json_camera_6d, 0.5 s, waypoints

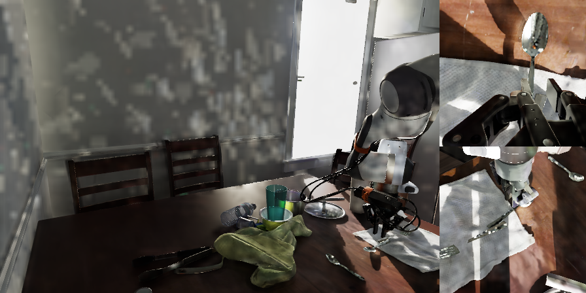R 576 311 1041, 0 97 25, -56 -21 80, 26. Camera 586, 2 -98 -22
{"arm": {"position": [0.576, 0.311, 1.041], "rotation": [-0.827, 0.136, -0.545, -0.562, -0.206, 0.801], "gripper": 0.026}}

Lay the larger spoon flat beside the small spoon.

{"arm": {"position": [0.577, 0.326, 1.044], "rotation": [-0.850, 0.102, -0.516, -0.526, -0.194, 0.828], "gripper": 0.026}}
